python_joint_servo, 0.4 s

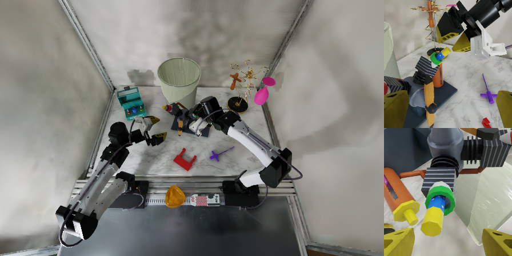R joints 41 80 75 -39 9 -113, 326 -71 259, 65 33 -68, 29 72 62, 59. L joints -16 40 33 0 43 5, 217 114 304, 48 -87 -8, -87 -48 0, 78. Camera -172 -11 952, 51 -2 -86, 0 -100 2
right.servo_j([0.714, 1.397, 1.316, -0.681, 0.166, -1.967])
right.gripper.move(0.059)
left.servo_j([-0.271, 0.697, 0.578, 0.001, 0.756, 0.088])
left.gripper.move(0.078)

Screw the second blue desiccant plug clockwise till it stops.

right.servo_j([0.694, 1.424, 1.278, -0.636, 0.146, -1.970])
right.gripper.move(0.060)
